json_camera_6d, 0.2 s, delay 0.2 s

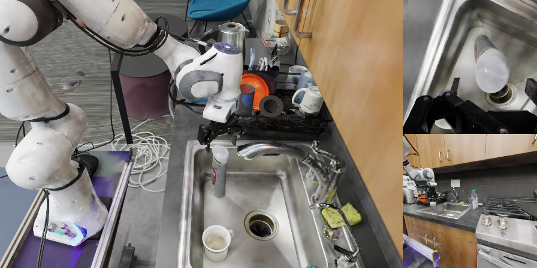R 62 44 972, -2 76 65, 92 -24 30, 89. Camera 794, 0 -74 -67
{"arm": {"position": [0.062, 0.044, 0.972], "rotation": [-0.386, -0.608, 0.694, 0.922, -0.242, 0.301], "gripper": 0.089}}

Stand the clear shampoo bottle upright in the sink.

{"arm": {"position": [0.060, 0.014, 0.950], "rotation": [-0.402, -0.614, 0.679, 0.915, -0.268, 0.301], "gripper": 0.089}}
